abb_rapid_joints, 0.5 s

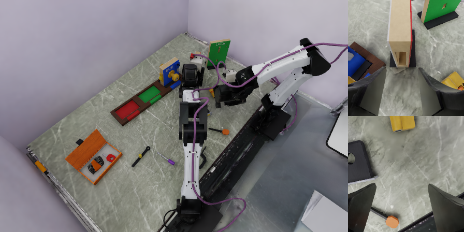R joints 51 75 46 -59 36 86, 183 -192 82, 48 -34 -81, -58 -81 -1, 88. L joints -50 138 101 16 10 4, 406 -221 85, 46 -82 -34, -87 -49 0, 54. Camera -47 446 939, 36 -41 -84, -75 -67 0
T_ROB_R: MoveAbsJ [50.5,75.0,46.3,-59.3,36.1,85.6], vmax, fine, tool0;
T_ROB_R: g_MoveTo 88.5;
T_ROB_L: MoveAbsJ [-50.2,138.2,101.3,16.2,10.3,4.1], vmax, fine, tool0;
T_ROB_L: g_MoveTo 53.9;

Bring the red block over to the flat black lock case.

T_ROB_R: MoveAbsJ [50.5,74.9,46.3,-59.3,36.1,85.6], vmax, fine, tool0;
T_ROB_L: MoveAbsJ [-50.7,146.5,111.8,14.0,9.9,3.9], vmax, fine, tool0;
T_ROB_L: g_MoveTo 45.8;
